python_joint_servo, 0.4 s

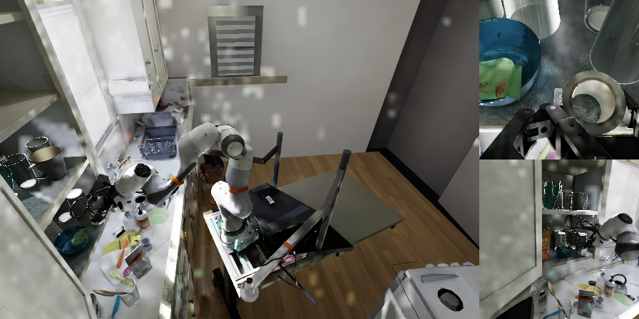R joints 19 -19 -28 -136 -49 162 -131, 606 -87 415, 71 -22 -67, -31 -95 -1, 58. Camera 330 841 1250, -33 -74 -59, -91 41 0
arm.servo_j([0.334, -0.336, -0.482, -2.371, -0.857, 2.824, -2.291])
arm.gripper.move(0.058)

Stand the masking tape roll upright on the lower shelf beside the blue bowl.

arm.servo_j([0.369, -0.274, -0.513, -2.312, -0.764, 2.810, -2.373])
arm.gripper.move(0.018)
